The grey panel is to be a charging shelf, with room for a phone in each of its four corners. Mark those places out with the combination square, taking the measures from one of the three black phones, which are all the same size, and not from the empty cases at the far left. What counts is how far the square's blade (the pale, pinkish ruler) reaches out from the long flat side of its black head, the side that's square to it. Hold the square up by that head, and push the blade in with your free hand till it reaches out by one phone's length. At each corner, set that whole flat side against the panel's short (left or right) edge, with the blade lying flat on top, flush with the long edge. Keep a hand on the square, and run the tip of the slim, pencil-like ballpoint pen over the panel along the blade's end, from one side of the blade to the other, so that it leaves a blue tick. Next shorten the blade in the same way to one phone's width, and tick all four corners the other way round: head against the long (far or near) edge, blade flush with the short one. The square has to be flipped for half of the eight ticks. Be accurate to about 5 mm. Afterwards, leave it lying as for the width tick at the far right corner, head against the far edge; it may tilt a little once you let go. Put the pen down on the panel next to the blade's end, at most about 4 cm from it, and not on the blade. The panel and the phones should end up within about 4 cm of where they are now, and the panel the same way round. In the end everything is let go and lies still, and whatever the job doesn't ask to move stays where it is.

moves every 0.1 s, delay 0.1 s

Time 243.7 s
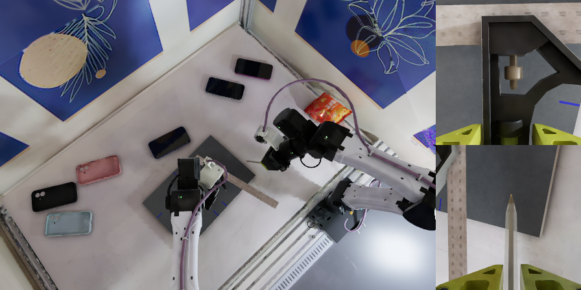C573 R536714303448585490550540576007 L496726285522594527584496445028

R514514491479510487494 L526503502507506502490
R512513494477512487494 L532504501507506502490
R514514491480510487494 L525500502507504502490
R511515490479511487494 L526500503507503502490
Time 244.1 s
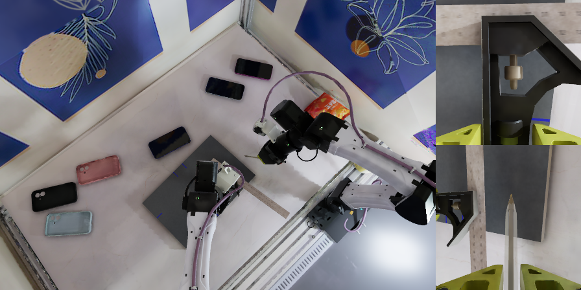C573 R535713307448585487558546568007 L506731283524594524578496437028

R508515488477512487494 L525502504507502502490
R505516490476513487494 L525504504506501502490
R502518489476515486494 L527506503506501502490
R502519488476515486494 L525507503505500502490
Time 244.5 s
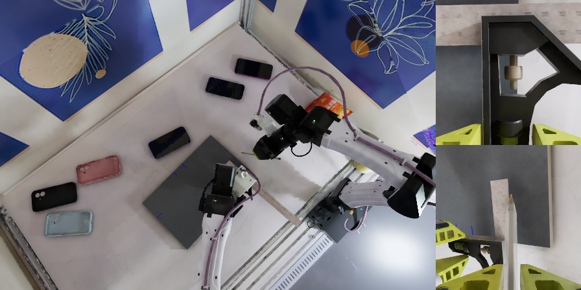C573 R531713309448584485565550556007 L517733281526594524573497431028

R503519487478514487494 L517509504505499502490
R502521486479513488494 L511511505504497502490
R500521485480511488494 L506513507504497502490
R498521486482509489494 L504514507503496503490
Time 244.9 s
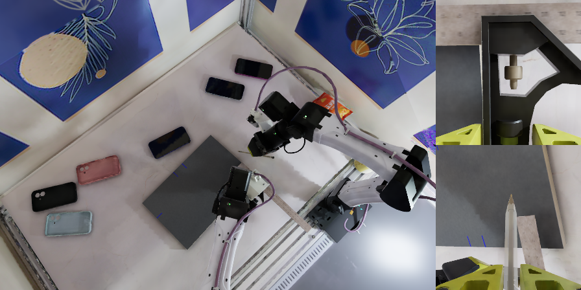C573 R528714310450585482575553540007 L525734280528593524569497428028

R502518487485506491494 L501512507503496503490
R505517486487505491494 L499512507503496503490
R506517486488504491494 L497512507503496503490
R505518486488504491494 L496514507503496503490
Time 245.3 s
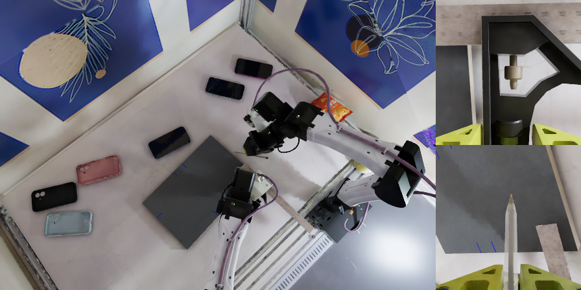C573 R525716310450584480578554532007 L528737279528593524569497428028

R506520487488503491494 L496515507503496503490
R508519487488502491494 L496513506503496502490
R508518487489502491494 L496511507504496502490
R508518486489502491494 L495510507504496502490
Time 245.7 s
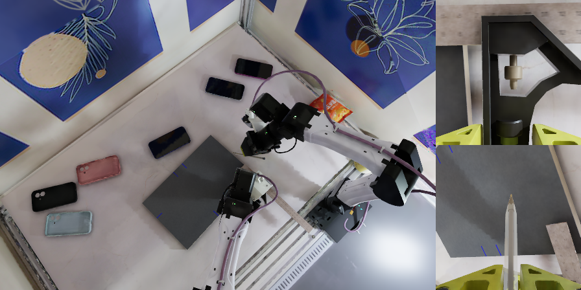C573 R523717310450584480579554527007 L528740279528593523569497428028

R509517486489501492494 L496508508504497502490
R511517487490500492494 L496507508503497502490
R512517487490500492494 L495506507503497502490
R513517487490500491494 L495505507503497502490
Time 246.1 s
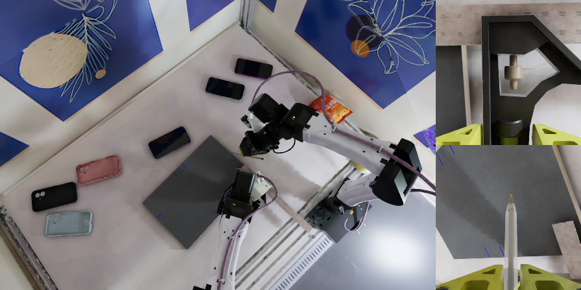C573 R522717310449584480580555526007 L528741279528593524569497428028

R513517487490500491494 L495503507504497502490
R513516488491499491494 L495504507504497502490
R514512488493499492494 L495503506503497502490
R513508490494500494494 L496502505502497502490
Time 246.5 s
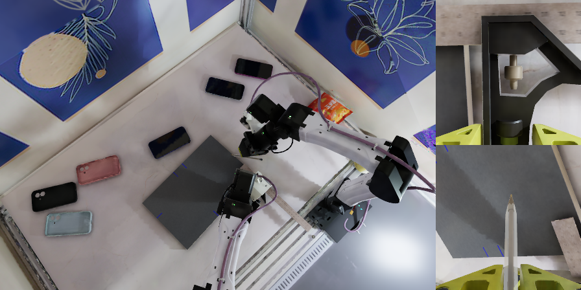C573 R522719309451584476581554524007 L528742280527593525570499428028

R510505492496500496494 L498500504
R508504494497500497494 L499500502
R506504496
R504502498
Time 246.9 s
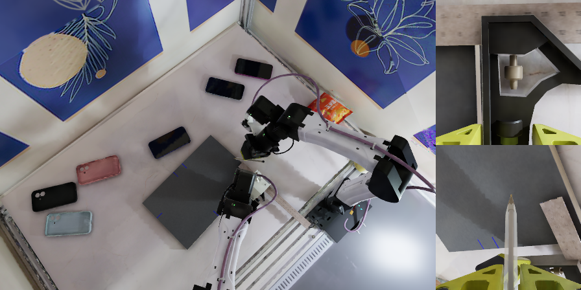C573 R524720307454585473583552522007 L527742281525593527571501430028

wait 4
L500502499
L500503499
L500506499
L500509499500501499490
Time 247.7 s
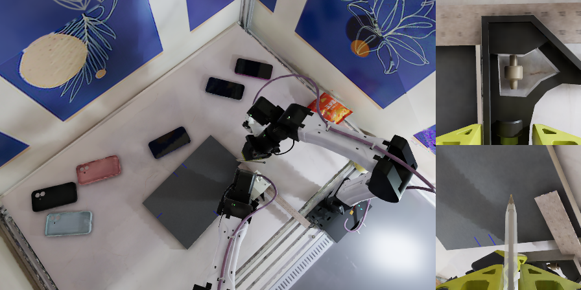C573 R525721306455585472583551521007 L527742281525593527572501430028

L500508500
L500506501
L501502502
L501500503
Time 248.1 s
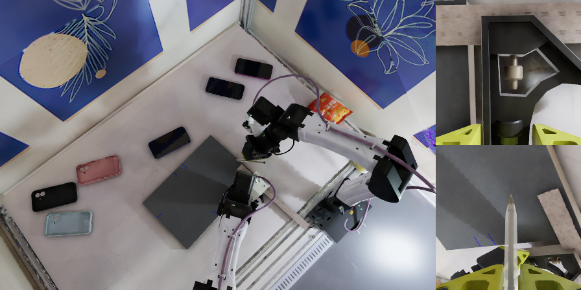C573 R525721306455585472583551521007 L526745280525593526572501430028

R499500501 L501499502
R499501500
R500506500
R500511499
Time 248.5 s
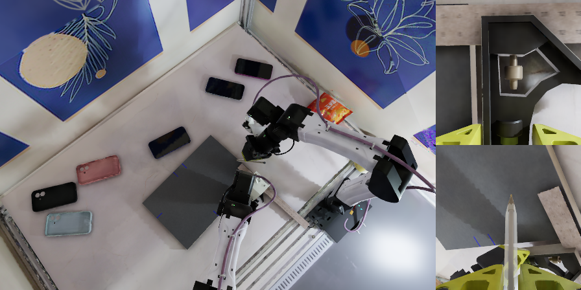C573 R525721306456585471584550521007 L527745281525593527572501430028

R499515499 L500500501
R495516500
R493510502502500503494
R492509504503500503494 L500500501
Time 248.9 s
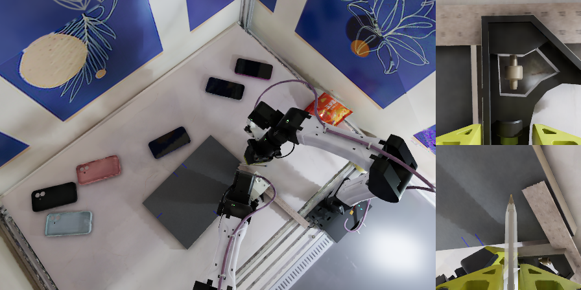C573 R528727304458586470585549520007 L527745281525593528572501430028

R492509504502500503494 L499501502
R494509503 L498501502
R494510502 L497500504
R494510502 L495498505
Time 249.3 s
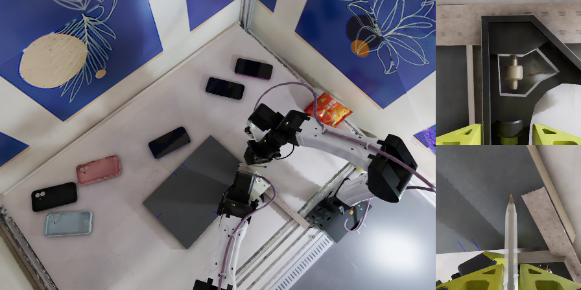C573 R527729304457585471584550521007 L527745281526593527571500430028

R495511502 L494498506
R495509502 L495498506
R494508502 L494499506
R494508502 L494499507
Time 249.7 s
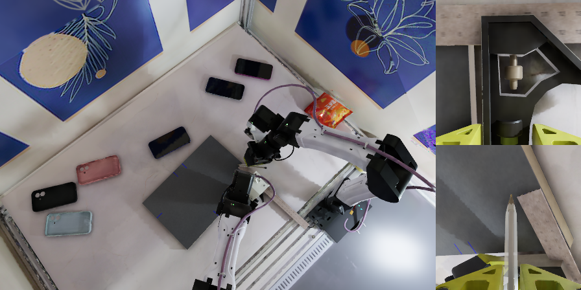C573 R528731304456585471584550521007 L527746281526593527571500429028

R495508502 L494500507
R495507502 L494500506
R495506502 L495500505
R495505502 L495500504
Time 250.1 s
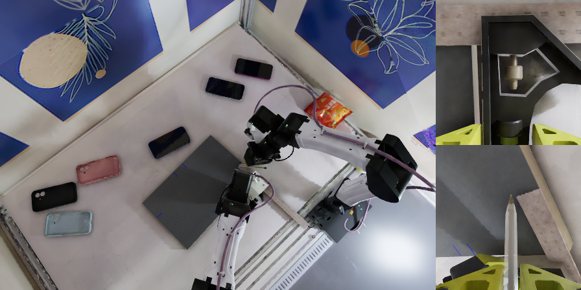C573 R528731304456585471584550521007 L526746282527592527570500429028

R495505502 L495500504
R495505502 L495500504
R496504501 L495500504
R496502501 L495500503
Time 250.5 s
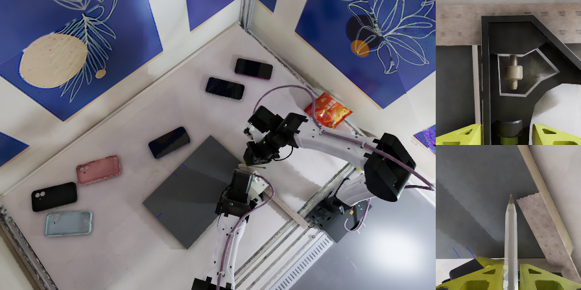C573 R527732305456585471584550521007 L526746282527592527570500429028

R497500500 L496500502
L497500500
L497500500
L497500499
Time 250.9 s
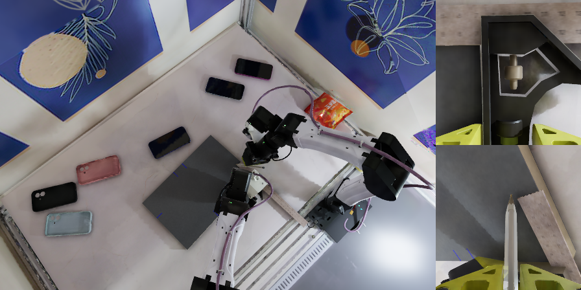C573 R526733305456585472583551522007 L526746283527592528570500429028

L498499498
L498500498
L498500498
L498500498
L498500498
L499500498
L499500498
L499500498
L499500498
L498500498
R500501500 L498500499
R500502500 L498500499
R500505499 L498500499
R500506499 L498500499499499500490
R500507499 L498500499
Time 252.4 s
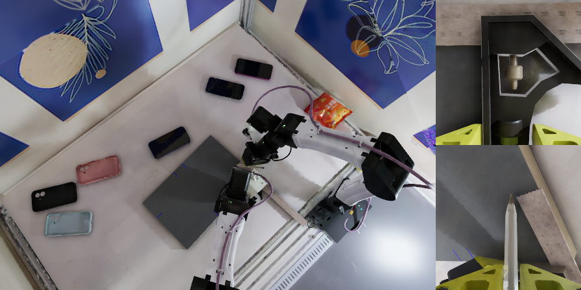C573 R526733305456585471583551521007 L526746283527592528571500429028

R501507499 L498500499
R502506498 L498500499
R502505498 L498501499
R502505498 L498500499
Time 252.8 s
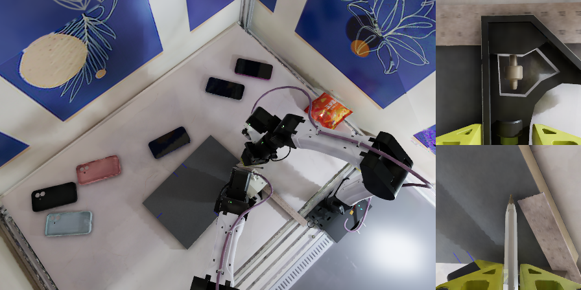C573 R525734305455585472583551522007 L526746283527592528571500429028

R503504499 L498500499
R503504499 L498500499
R502503499
R502502500
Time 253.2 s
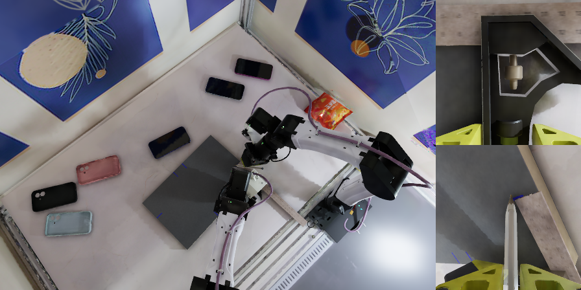C573 R526734304455585471583551521007 L525746283527592527571500429028

R503502501
R505502502
R507502504
R509502506
R510502507
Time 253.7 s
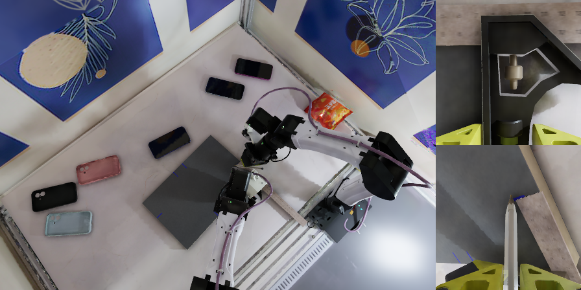C573 R526734304455584471583552521007 L525746283527592527571500429028

R512502509
R512502508
R511501506
R510502504
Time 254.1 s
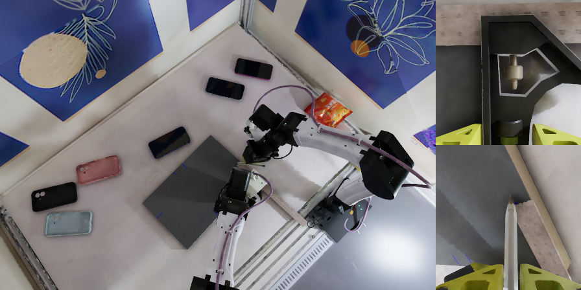C573 R527734307453584472582553521007 L525746283527592527571500429028

R510502503
R509502501
R508502500500499497494
R508501499500499497494
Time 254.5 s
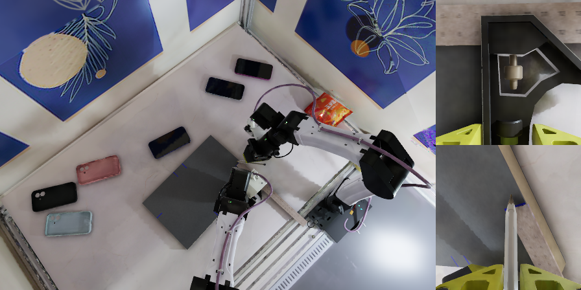C573 R527734308453584473582553521007 L525746283527592527571500429028

R508501499500499497494
R507501500
R507501500
R506501500
